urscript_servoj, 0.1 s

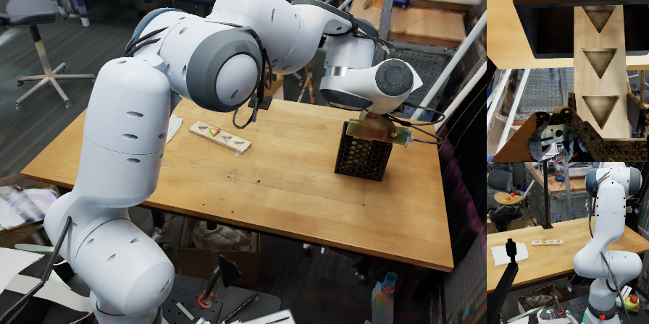R joints -23 23 -11 -103 71 150 -89, 672 -377 196, 73 3 -68, -1 100 3, 52. Camera -300 -320 805, 71 23 -66, 30 -95 1
servoj([-0.4041, 0.3968, -0.1847, -1.8015, 1.2364, 2.6229, -1.5499])
rq_move(103)

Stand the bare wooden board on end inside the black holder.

servoj([-0.4118, 0.3998, -0.1745, -1.8254, 1.2769, 2.6469, -1.6158])
rq_move(220)
